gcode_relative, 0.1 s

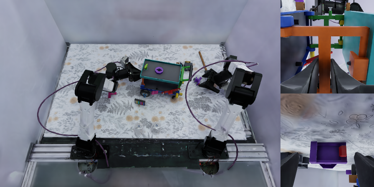R 421 -353 29, 18 33 -93, -89 46 -1, 74. L 417 23 118, 31 -95 0, 0 0 100, 14. Camera -194 36 937, 50 1 -86, 0 -100 -1

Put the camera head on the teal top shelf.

T1 G91 G1 X0.0 Y0.0 Z0.0 A-0.2 B0.2 C-0.3 S74.7
T2 G91 G1 X0.0 Y0.0 Z0.0 A0.0 B0.0 C0.0 S0.0
